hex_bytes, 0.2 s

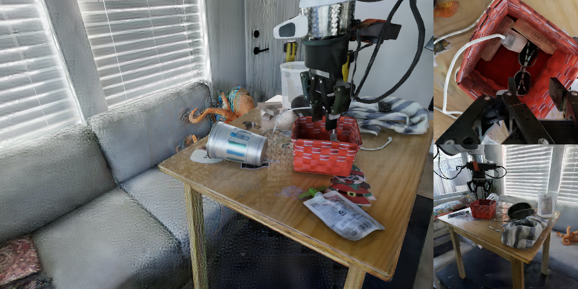R 205 235 508, 10 99 1, 25 -1 -97, 44. Camera 346, -4 48 88, 100 7 0

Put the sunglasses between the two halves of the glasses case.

8677CF8AC70F7387997FF
